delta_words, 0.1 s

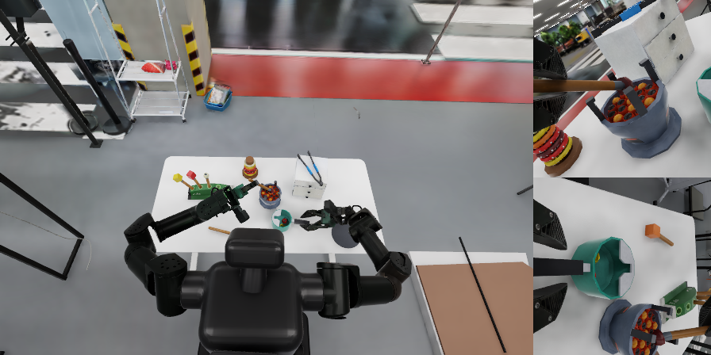R 204 1274 585, -81 57 12, 15 0 99, 41. L -25 1171 743, 57 46 68, -64 77 3, 14. Camera 1339, 2 83 55, 100 -2 0

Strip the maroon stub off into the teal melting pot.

R left 7 down 5 away 3 tipaway 0 open 1 L right 0 close 14
